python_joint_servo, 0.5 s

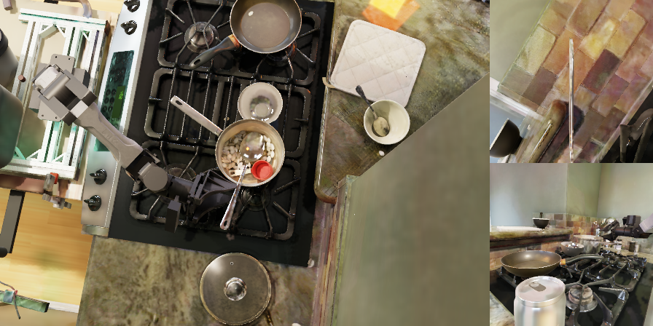R joints -34 126 80 44 -25 56, 557 -245 163, 99 -15 -2, -10 -54 -84, 48. Camera 627 -425 1582, -3 18 -98, 99 15 0
arm.servo_j([-0.585, 2.191, 1.391, 0.774, -0.430, 0.980])
arm.gripper.move(0.048)

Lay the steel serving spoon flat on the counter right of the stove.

arm.servo_j([-0.566, 2.246, 1.475, 0.746, -0.412, 0.980])
arm.gripper.move(0.040)
